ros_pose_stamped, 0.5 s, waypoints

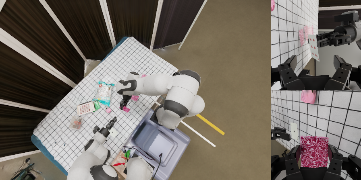R 340 -110 107, -8 68 -73, -5 -73 -68, 52. L 336 13 129, -7 -98 -21, -2 -21 98, 71. Camera 161 -18 1190, 15 -24 -96, -85 -53 0
right_pose: {position: {x: 0.3404, y: -0.1097, z: 0.1070}, orientation: {x: -0.930, y: 0.009, z: 0.047, w: 0.365}}
right_gripper: {position: 0.0522}
left_pose: {position: {x: 0.3359, y: 0.0131, z: 0.1289}, orientation: {x: 0.776, y: -0.030, z: -0.020, w: 0.630}}
left_gripper: {position: 0.0705}

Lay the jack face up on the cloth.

right_pose: {position: {x: 0.3510, y: -0.0880, z: 0.1230}, orientation: {x: -0.850, y: 0.020, z: 0.009, w: 0.526}}
right_gripper: {position: 0.0425}
left_pose: {position: {x: 0.3366, y: 0.0096, z: 0.1324}, orientation: {x: 0.746, y: -0.030, z: -0.023, w: 0.664}}
left_gripper: {position: 0.0709}
